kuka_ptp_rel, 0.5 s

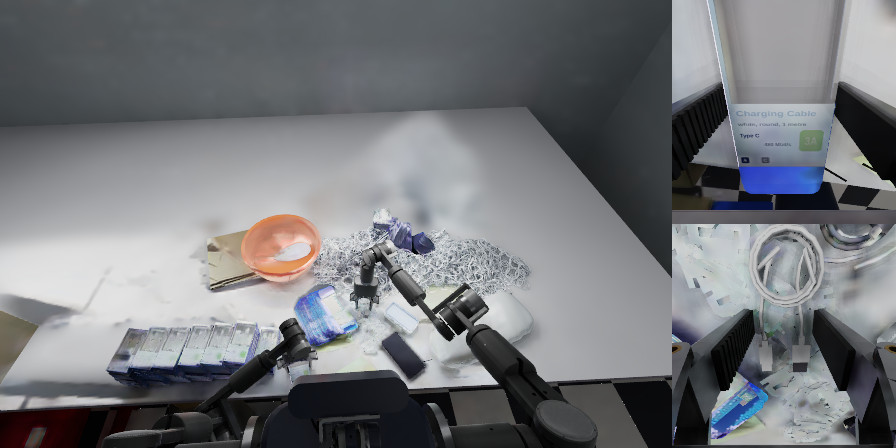R joints -32 96 53 -34 27 88 35, 592 -123 22, 0 0 -100, -17 -99 0, 47. L joints -105 -96 150 -102 -11 114 -74, 370 137 8, 0 0 -100, 18 -98 0, 74. Camera -88 20 1280, 67 -3 -74, -6 -100 -1

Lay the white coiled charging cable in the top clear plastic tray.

R: GRIP(49.5)
L: PTP_REL {A1 -2.03, A2 -0.17, A3 -1.83, A4 3.06, A5 -1.22, A6 -1.57, A7 1.77}
L: GRIP(74.8)
